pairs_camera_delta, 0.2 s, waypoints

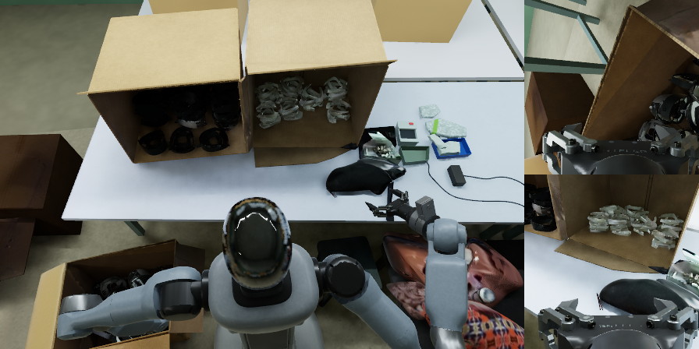R 419 78 1164, -36 -32 88, 88 -44 21, 103. L -557 501 1466, -52 -16 84, 45 78 43, 102. Camera 1303, -2 -52 -85

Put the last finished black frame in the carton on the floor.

done
